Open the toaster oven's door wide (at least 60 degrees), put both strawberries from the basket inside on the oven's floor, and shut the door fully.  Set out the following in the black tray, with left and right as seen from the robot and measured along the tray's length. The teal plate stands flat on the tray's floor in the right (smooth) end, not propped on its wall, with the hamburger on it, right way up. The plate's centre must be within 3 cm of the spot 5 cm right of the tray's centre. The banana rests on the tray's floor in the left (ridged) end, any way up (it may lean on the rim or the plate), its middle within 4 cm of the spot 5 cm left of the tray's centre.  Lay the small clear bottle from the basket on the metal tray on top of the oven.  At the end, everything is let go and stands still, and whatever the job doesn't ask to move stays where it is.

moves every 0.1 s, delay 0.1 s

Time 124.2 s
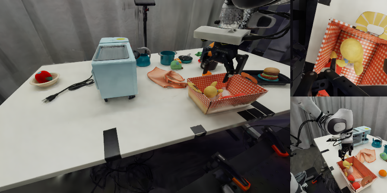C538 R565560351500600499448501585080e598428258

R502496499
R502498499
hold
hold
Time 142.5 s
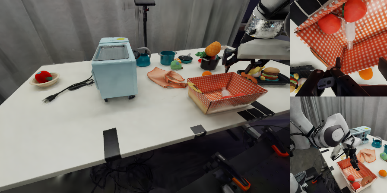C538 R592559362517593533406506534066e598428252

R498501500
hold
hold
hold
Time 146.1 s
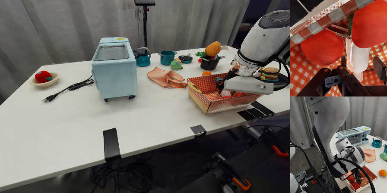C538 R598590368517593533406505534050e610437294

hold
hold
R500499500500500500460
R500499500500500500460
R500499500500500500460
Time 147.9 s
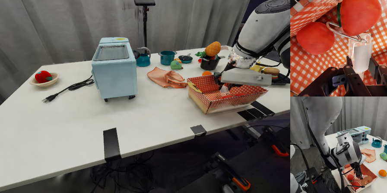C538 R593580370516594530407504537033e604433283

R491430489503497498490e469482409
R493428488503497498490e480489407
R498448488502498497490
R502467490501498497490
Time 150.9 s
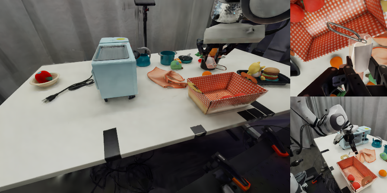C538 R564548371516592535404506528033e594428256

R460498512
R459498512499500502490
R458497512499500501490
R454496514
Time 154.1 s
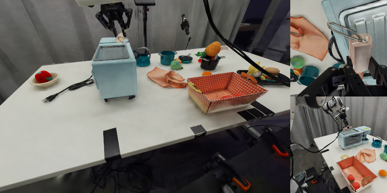C538 R471527388508593535401505511032e568452302

R461519525
R470525523501500500490
R479528522
R487529521
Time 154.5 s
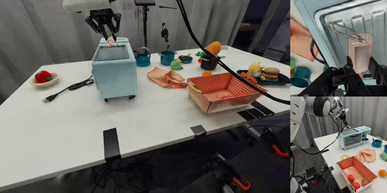C538 R461532390508593535401505510032e560460306

R491527520
R493523518503500500490
R493519517503499500490
R493517516503499500490
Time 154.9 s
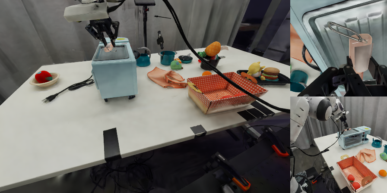C538 R459538391509594534401506510032e557465308

R493516516503500500490
R493517516504500501490
R494517516504500501490
R495515516504500501490
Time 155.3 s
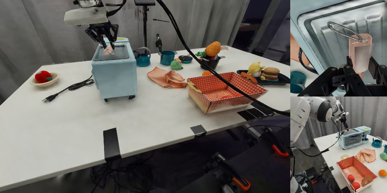C538 R458540392509594534401506509032e556466308

R495512516504500501490
R495510516504500501490
R495509516503500501490
R496508516503501501490
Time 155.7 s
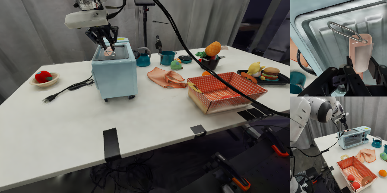C538 R458541392509594534401506509032e556467308

R497509515503501501490
R497508513503500501490
R497507509
R498503504
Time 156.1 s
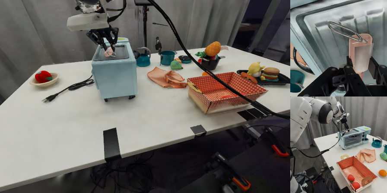C538 R457543395509593536401506509032e555469309

hold
R500497499
R500497499
R501498498
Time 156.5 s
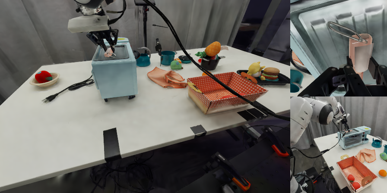C538 R457543396508593537401505509032e554470309

R502499499
R502499499
R503499499
R503499499
R503499499
R503499499
R503499499500500500514
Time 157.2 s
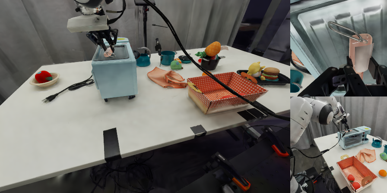C538 R457543396508593537401505509032e554470309

R502499499500500500514
R508482497498499502514
R514465495497497505508
R525464496494495510500
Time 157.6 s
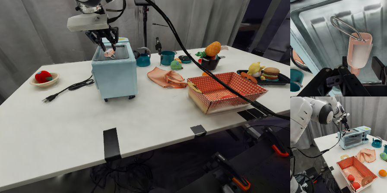C538 R457540396507592538401504510046e558467309

R535469497491492514500
R540483498489489516500
R541494498488488518500
R538501496488487519500
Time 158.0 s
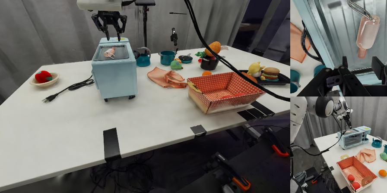C538 R467531399490595530401489503046e570457310

R535503494488487520500
R535503495489487520500
R536501497489487521500
R538500499490487521500
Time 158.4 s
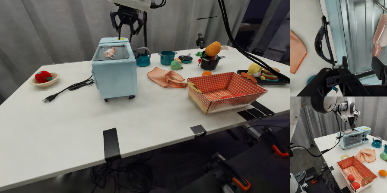C538 R478533400469594516405469495046e587452312

R539499502490487522500
R536499504491488522500
R528498505492489521500
R519496506493490519500
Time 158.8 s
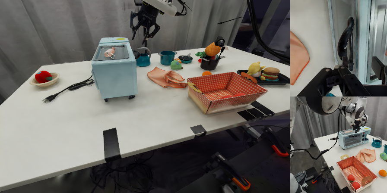C538 R493536402453588502412454490046e602452314

R506493504495493515500
R502491503496494514500
R501489502496494512500
R503488502496494512500
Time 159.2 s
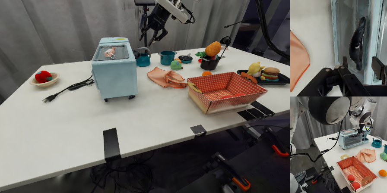C538 R498537403444583496418444488046e610456317

R505488503497495511500
R505488504497496510500e515510506
R504488504497496510500
R504487504497496509500
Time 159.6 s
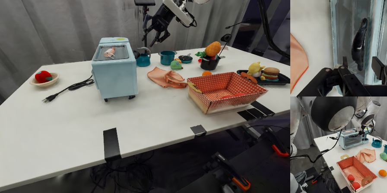C538 R501538403440579492421439488046e614458319

R504486504497496509500
R501485504498496508500
R499485505499497507500
R496484505499497506500
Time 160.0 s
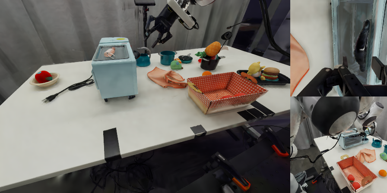C538 R503539403438578490423437488046e616459319

R495484505500498506500
R495483505500498506500
R496483506500498506500
R497486506500498504500
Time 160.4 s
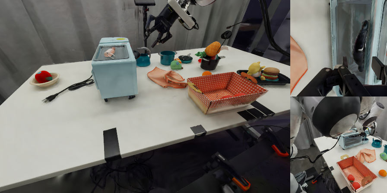C538 R502537403436576489425435487046e617460319

R499491504500499503500
R499496502
hold
R499502499
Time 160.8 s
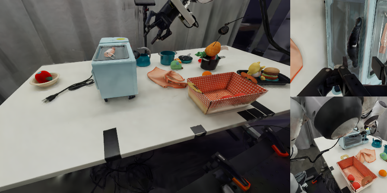C538 R502534405434574488427433486046e618461320

hold
hold
hold
hold
R491512497500500499490
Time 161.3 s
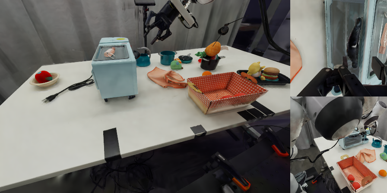C538 R502535404434574488428432486046e618461321

R484522495500500499490
R481526495500500499492
R480529497
R482528500
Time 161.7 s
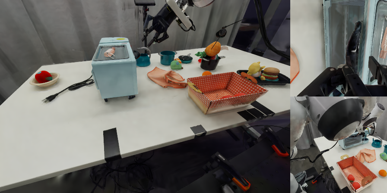C538 R497539402433573486428432486036e616463322

R485525502502502499500
R489520504502502498500
R491518505503502498500
R493515505503502498500
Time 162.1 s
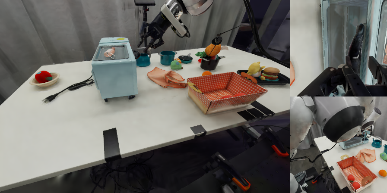C538 R493544401433573485429431487036e614465324

R493514506503502498500
R493514505502502498500
R493515505502502498500
R493515506502502498500
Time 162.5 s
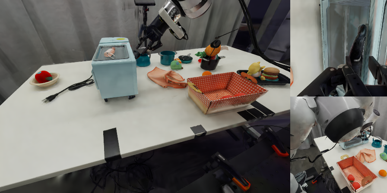C538 R492546400433573485429431486036e613466325

R494513507503502498500
R496510507503502498500
R497508508503502498500
R498507508502502498500
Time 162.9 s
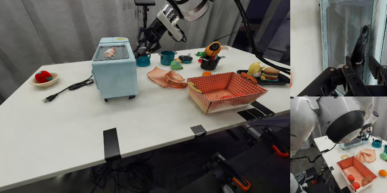C538 R490548400433573485429431486036e612467326

R499507508502502498500
R499507508502502498500
R498505506502502498500
R498503504
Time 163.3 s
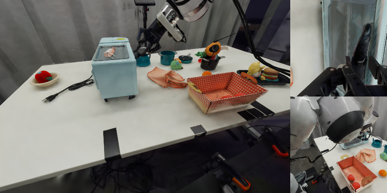C538 R490549401434574487428432485036e612467326

R499501502
hold
hold
hold
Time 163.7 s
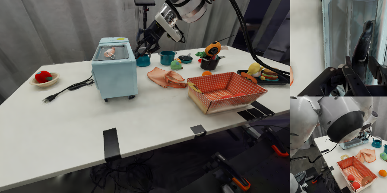C538 R490549402434574488427433486036e611468326

hold
hold
hold
R501500499500500500464
R501500499500500500464
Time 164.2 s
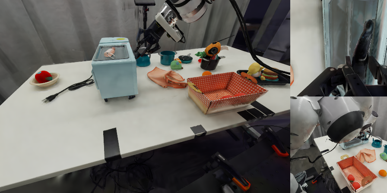C538 R490549402434574488427433486033e611468326

R501500499500500500467
R500499498500500500476
R500499498500500500476
R500499498500500500476
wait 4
R513503501498500508490
R526507503497500516490
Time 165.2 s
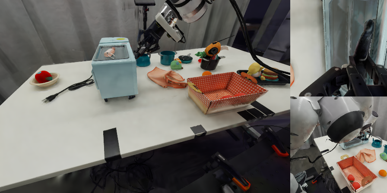C538 R490550402434574488427433486025e613469326

R535512505496499522490
R538515506496499524490
R534515505497498523490
R521509502499498517490
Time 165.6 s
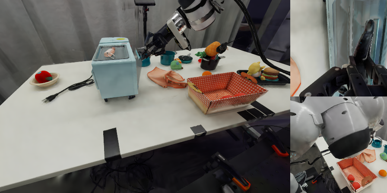C538 R501554404422561486439421491024e624476327

R512506501500498515490
R508503500500497512490
R507503500501497511490
R507503500501497511490
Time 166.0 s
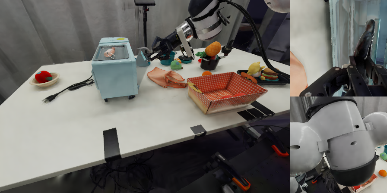C538 R505557405416552485448415493023e632485328

R507503500501497510490
R508503500501497510490
R508503500501497510490
R508504500501497510490
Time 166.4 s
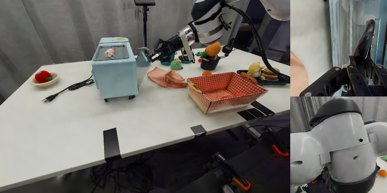C538 R506558405413547485454412494023e635489328

R507502500501497508490
R505500499501497506490
R504499499502497505490
R503498499502497504490
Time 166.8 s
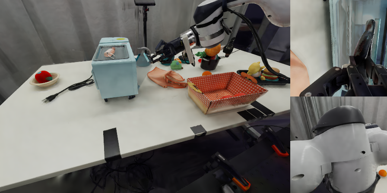C538 R507559405411543485457410495023e637493328

R502498499502496503490
R502498499502496503490
R502497499502497503490
R502497499502497503490
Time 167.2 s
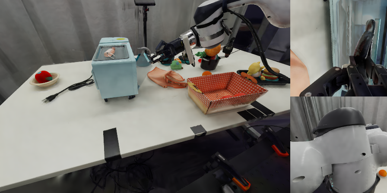C538 R508560405411542485458409495024e637494328

R501496498502497502490
R500496498
R500495498
R500495498
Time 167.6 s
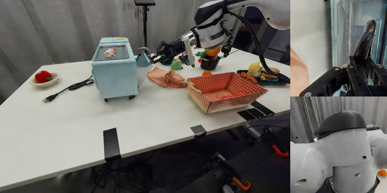C538 R508560405410541484460409493024e638495328

R500495498
R500495498
R500495498500500500540
R500495498500500500540
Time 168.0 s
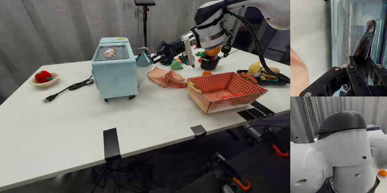C538 R508560405410541484460409492024e638495328

R500495498500500500540
R500499501498502499533
R500503502497503498523
R499505501497503498513
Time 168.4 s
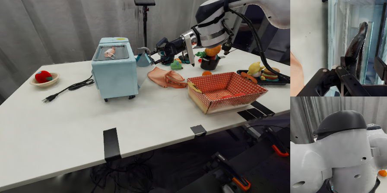C538 R508558405410539482462408489063e638494328

R499505501497502498500
R500505501498502498500
R499505501499502498500
R499504501
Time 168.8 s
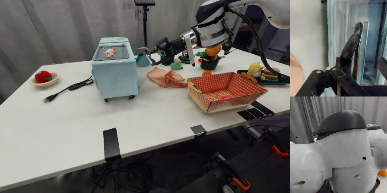C538 R508558405410539483462408492067e638494328

R499503501
R500502501
hold
hold
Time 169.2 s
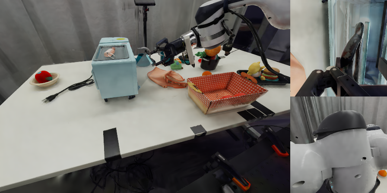C538 R508559405410540483461408493067e638494328

R503513502501500494500
R506527503502500489500
R507536503503500485500
R506536502504499484500
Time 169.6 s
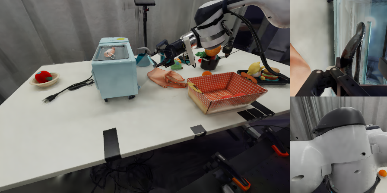C538 R510564405413546484455411492067e636492328

R504531502504499486500
R502521502503499490500
R502518502502499491500
R501516501501499492500
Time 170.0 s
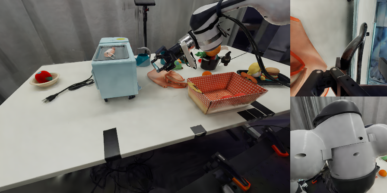C538 R511571405418556486445417490067e632488329

R501517501501499493500
R500516501501499494500
R499515501501499494500
R498515501501499495500
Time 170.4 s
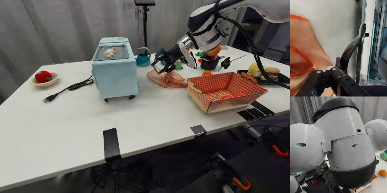C538 R512575405422561486440421489067e630486330

R498515501501499495500
R498514501501499495500
R498511501501499496500
R497508500
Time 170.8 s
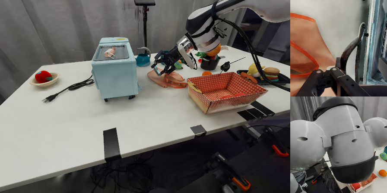C538 R512577406425564487437423489067e628485330

R497506500
R497505500
R497505500
R497505499
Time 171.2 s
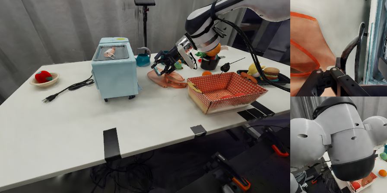C538 R512578406425565488436424488067e627485330

R496505499
R496504499
R497502500
R497501500
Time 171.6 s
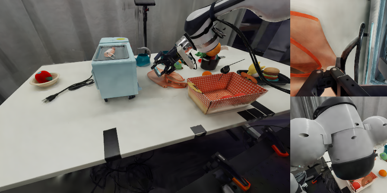C538 R512579406427567487435425488067e627485330

R497500500
R497500500
R497500499
R497499499
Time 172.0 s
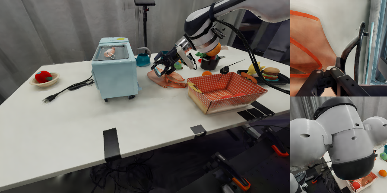C538 R512579406426566487435425488067e627486331

R498498499
R498497499
R498497499
R498497499
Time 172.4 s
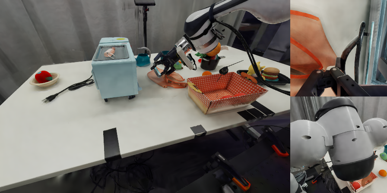C538 R512580406426566487435425488067e627486331

R498497499
R498497499
R498498499
R499499498
